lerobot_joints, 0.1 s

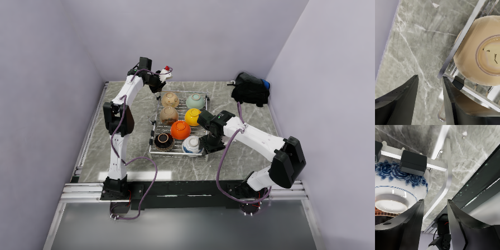R joints 43 87 68 -72 -4 113, 168 -88 118, -5 4 -100, -94 -34 4, 36. L joints -11 140 133 -46 24 53, 583 155 120, 47 -50 -73, -87 -40 -29, 37. Camera -123 9 855, 51 -2 -86, -2 -100 2
{"right_j1.pos": 42.6, "right_j2.pos": 87.1, "right_j3.pos": 67.7, "right_j4.pos": -71.6, "right_j5.pos": -4.3, "right_j6.pos": 112.8, "right_grip.pos": 42, "left_j1.pos": -11.3, "left_j2.pos": 139.7, "left_j3.pos": 133.3, "left_j4.pos": -46.5, "left_j5.pos": 23.6, "left_j6.pos": 53.0, "left_grip.pos": 43}

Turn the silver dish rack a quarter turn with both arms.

{"right_j1.pos": 42.6, "right_j2.pos": 87.1, "right_j3.pos": 67.7, "right_j4.pos": -71.6, "right_j5.pos": -4.3, "right_j6.pos": 112.8, "right_grip.pos": 42, "left_j1.pos": -11.4, "left_j2.pos": 139.3, "left_j3.pos": 132.5, "left_j4.pos": -46.2, "left_j5.pos": 23.4, "left_j6.pos": 53.0, "left_grip.pos": 43}
